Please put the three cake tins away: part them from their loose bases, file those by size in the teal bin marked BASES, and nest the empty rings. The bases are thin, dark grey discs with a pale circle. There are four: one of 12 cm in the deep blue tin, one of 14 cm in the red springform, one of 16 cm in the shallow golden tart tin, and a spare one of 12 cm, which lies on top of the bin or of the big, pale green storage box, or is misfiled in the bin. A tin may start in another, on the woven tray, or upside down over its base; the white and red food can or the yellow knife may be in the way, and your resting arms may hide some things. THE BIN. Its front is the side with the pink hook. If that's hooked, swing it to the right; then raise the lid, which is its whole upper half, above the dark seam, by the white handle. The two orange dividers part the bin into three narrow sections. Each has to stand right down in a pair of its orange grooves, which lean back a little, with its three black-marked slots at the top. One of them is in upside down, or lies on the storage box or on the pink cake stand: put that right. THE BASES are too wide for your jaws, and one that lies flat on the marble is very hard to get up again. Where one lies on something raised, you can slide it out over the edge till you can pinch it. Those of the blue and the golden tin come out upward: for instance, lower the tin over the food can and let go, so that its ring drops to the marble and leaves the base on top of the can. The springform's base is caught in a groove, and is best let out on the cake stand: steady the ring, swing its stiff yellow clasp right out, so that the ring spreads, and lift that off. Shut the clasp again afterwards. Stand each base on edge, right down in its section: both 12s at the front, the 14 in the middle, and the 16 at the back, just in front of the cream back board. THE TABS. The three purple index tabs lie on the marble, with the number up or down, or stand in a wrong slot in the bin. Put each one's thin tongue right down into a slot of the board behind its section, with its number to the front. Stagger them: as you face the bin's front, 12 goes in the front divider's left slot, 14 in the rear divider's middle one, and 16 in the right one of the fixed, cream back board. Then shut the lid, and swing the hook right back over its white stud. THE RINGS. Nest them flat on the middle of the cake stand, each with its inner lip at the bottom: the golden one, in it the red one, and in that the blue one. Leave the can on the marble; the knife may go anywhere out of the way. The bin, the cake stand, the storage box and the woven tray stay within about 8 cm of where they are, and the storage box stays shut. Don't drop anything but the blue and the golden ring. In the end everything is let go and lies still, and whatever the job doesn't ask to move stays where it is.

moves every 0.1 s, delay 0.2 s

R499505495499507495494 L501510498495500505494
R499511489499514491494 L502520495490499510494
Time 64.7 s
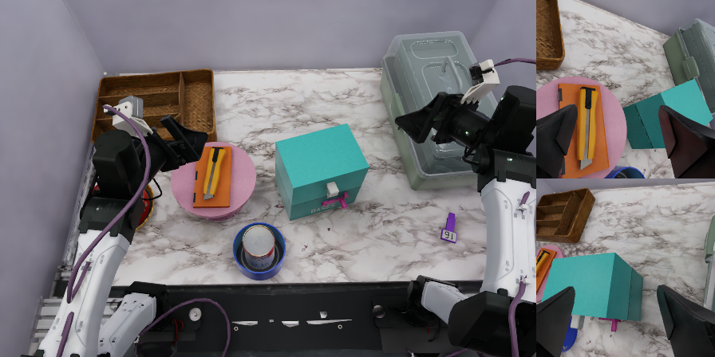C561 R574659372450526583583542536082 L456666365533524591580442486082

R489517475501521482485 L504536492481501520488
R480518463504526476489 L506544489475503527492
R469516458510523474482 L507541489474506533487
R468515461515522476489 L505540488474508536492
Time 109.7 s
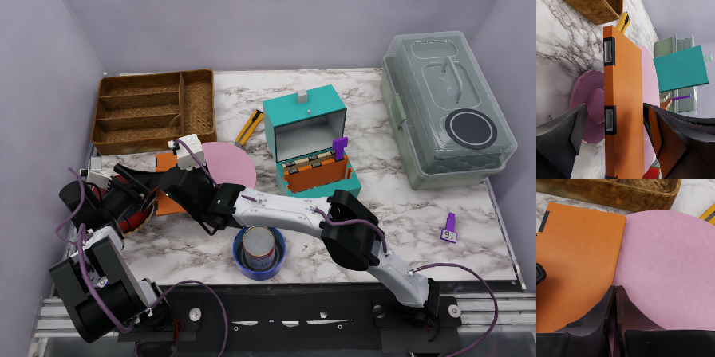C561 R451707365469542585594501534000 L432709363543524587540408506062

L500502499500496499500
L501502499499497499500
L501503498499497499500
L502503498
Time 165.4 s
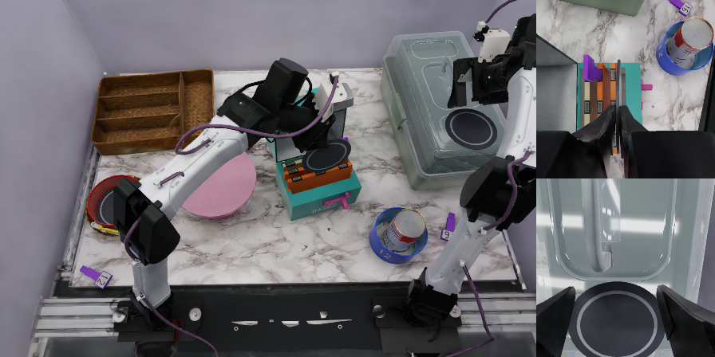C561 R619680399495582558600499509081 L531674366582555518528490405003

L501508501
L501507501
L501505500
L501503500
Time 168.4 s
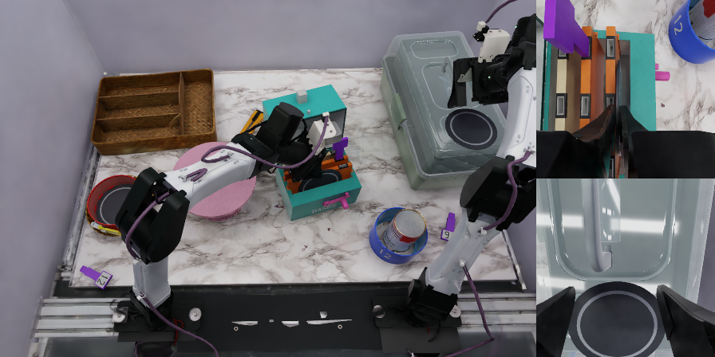C561 R619680399495582558600499509081 L532705365581556515529483406003

L500494496
L500494496
L499494497
L499495497
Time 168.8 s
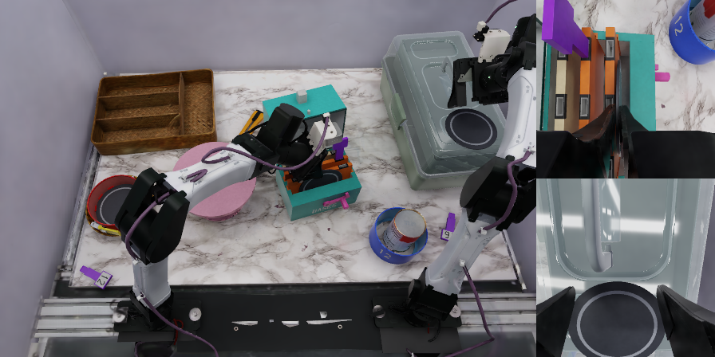C561 R619680399495582558600499509081 L532705365581556516530484406003

L499495499
L499496499
L499498499
hold
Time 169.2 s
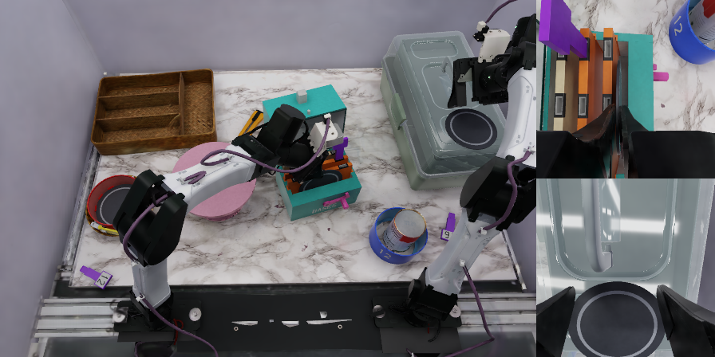C561 R619680399495582558600499509081 L532704364581557517530485406003

hold
hold
hold
L501498500500500499514
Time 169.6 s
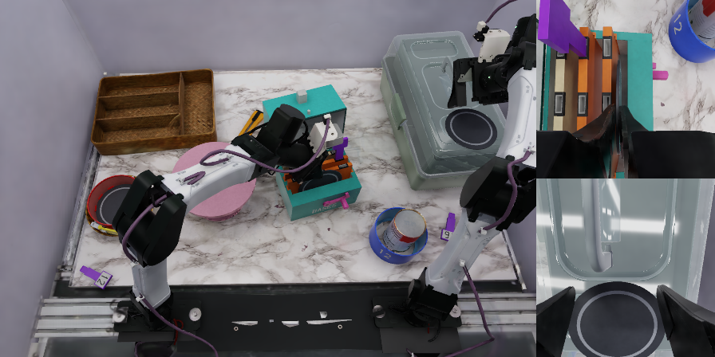C561 R619680399495582558600499509081 L531704364580557517530485406003

L501499500500501499510
L501499500500500499509
hold
hold
hold
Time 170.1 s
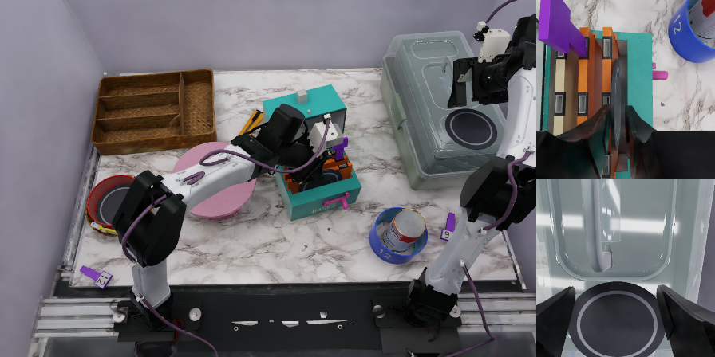C561 R619680399495582558600499509081 L531704364581557517530486406013

hold
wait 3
R500503501
R500506502501499500500
R500508502
